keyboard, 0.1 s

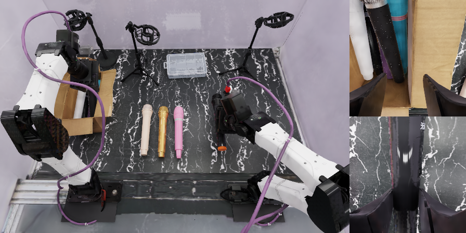R 170 737 368, -14 81 57, 99 15 2, 33. L -344 650 499, -1 93 37, 100 0 3, 51. Camera 834, -1 87 49, 100 2 0

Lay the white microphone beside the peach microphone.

R> d4 f1 l1 x33 L> a6 f3 w4 j2 x1
